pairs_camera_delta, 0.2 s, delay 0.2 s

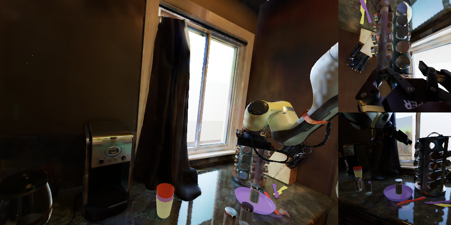R 471 163 798, 35 53 77, -87 -11 48, 69. Camera 501, 9 -99 -8

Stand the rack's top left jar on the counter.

position x=+9 y=+7 z=+19 rotation rx=+2.1 ry=+0.7 rz=-0.9 grip=+1
